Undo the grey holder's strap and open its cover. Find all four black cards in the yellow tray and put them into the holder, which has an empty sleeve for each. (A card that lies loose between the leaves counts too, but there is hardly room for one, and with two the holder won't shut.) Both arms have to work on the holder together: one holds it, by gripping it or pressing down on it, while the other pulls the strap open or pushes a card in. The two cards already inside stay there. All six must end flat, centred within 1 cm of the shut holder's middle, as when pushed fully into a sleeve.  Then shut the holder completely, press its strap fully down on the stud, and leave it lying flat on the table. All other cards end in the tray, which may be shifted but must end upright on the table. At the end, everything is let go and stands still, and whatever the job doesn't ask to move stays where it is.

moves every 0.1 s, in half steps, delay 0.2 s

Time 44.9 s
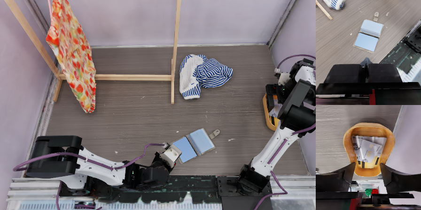C560 R630733373500600508600500496083 L512728317561548564572500431000

R455516504496466504500
R449514503496452504500
R447512503496444504500
R449508503498442504500
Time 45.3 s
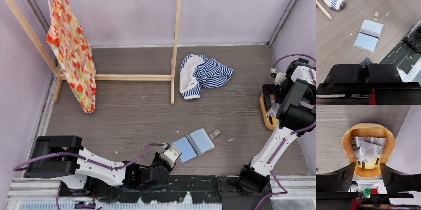C560 R626734374500600507600499506081 L512728317561548564572500431000

R449506505498440504500
R449506505498438504500
R449504507498438504500
R449504507500438504500
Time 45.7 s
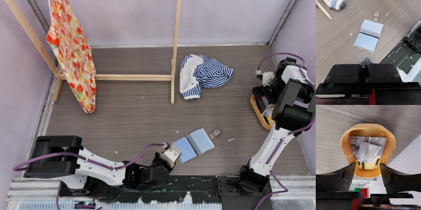C560 R618734375499600506595499532080 L512728317561548564572500431000

R449504507499438506500
R449502507499438506500
R449502509499438506500
R449502509499436506500
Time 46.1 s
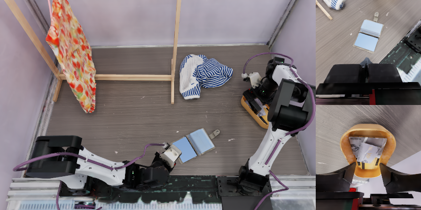C560 R611735377497600504583500556080 L512728317561548564572500431000

R449502509499436506500
R449502509499436506500
R447502509499436506500
R449502509499440506500
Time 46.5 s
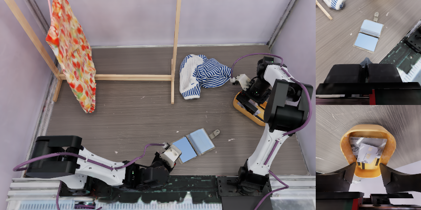C560 R605735378496600503564500577080 L512728317561548564572500431000

R455502508499446506500
R461502506499454506500
R474502501499466506500
R476502500499470506500
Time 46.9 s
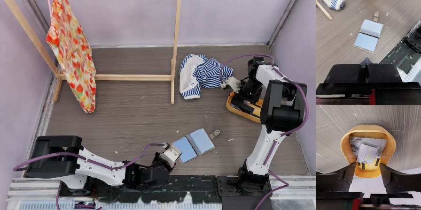C560 R598735380496600502543500590080 L512728317561548564572500431000

R478502500497472506500
R476500502497472506500
R474502501497470506500
R472502501497470506500
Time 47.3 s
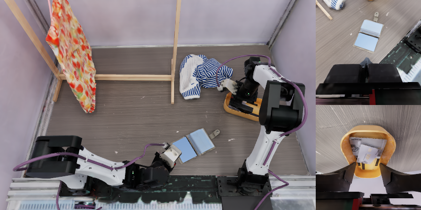C560 R596735380495600502532500595080 L512728317561548564572500431000

R478502498497476506500
R484502496497484506500
R490502495497490506500
R493502493497492506500
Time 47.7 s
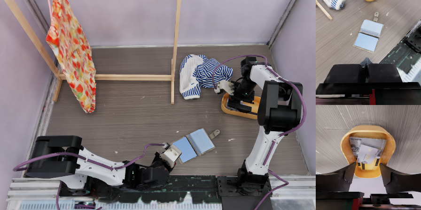C560 R594735381495600501524500597080 L512728317561548564572500431000

R493502493497492506500
R493502493497492506500
R493502493497494506500
R495502493496496504500
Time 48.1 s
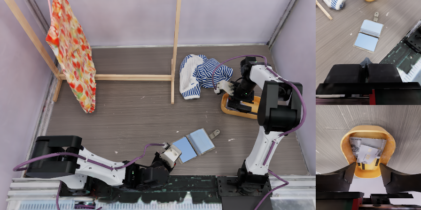C560 R593735381495600501522500598080 L512728317561548564572500431000

R494502495
R496502496
R496502498
R496502498
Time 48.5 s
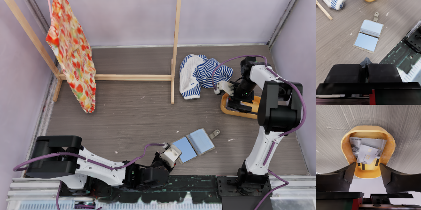C560 R593735381494600501520500598080 L512728317561548564572500431000

R496502498
hold
hold
hold
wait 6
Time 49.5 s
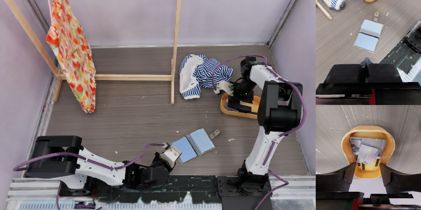C560 R592735381492600501520501598080 L512728317561548564572500431000

hold
hold
hold
R504502500500500498481
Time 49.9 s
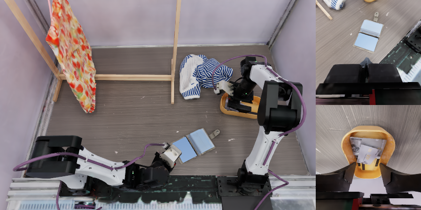C560 R592735381492600500520501598080 L512728317561548564572500431000

R504502500500500498481
R506500503502500498485
R509490509506502497500
R509488509506502497500
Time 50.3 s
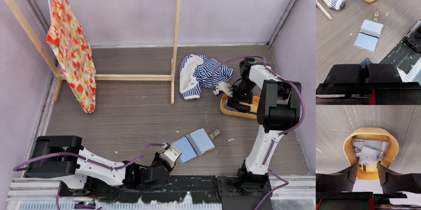C560 R591736380491600497519504598062 L512728317561548564572500431000

R500500500500500500500
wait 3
R498488502500512496500
R494476503501524494500
R491466505501536492500
R493454511501542488500
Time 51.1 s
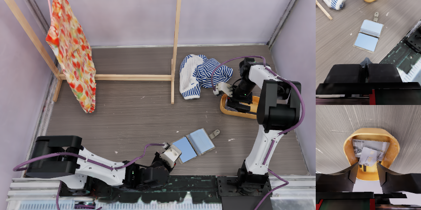C560 R591736379491600497522505597062 L512728317561548564572500431000

R495450514503546486500
R497448510502548484500
R502462504501536488500
R504474500501524490500
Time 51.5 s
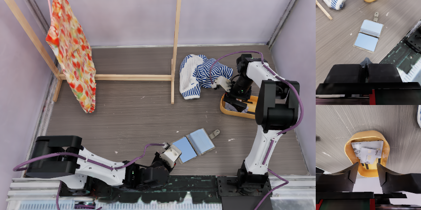C560 R589732381494600498537504593062 L512728317561548564572500431000

R508484499501514494500
R508488501501508494500
R508488505503504494500
R507488507503504494500
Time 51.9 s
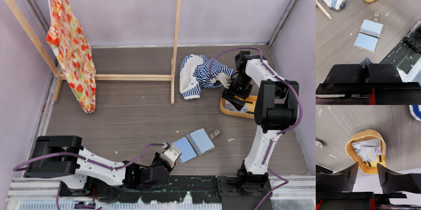C560 R588729381496600498548504588062 L512728317561548564572500431000

R505488509
R503490508
R502494504
hold
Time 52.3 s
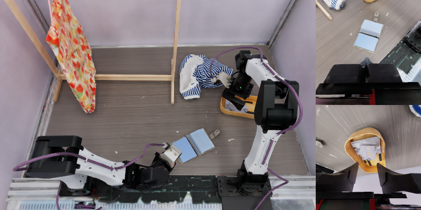C560 R589728381498600498550502587062 L512728317561548564572500431000

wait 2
R492514503503500506500
R487524507505500509500
R483532508507502511500
R483532504505502511500
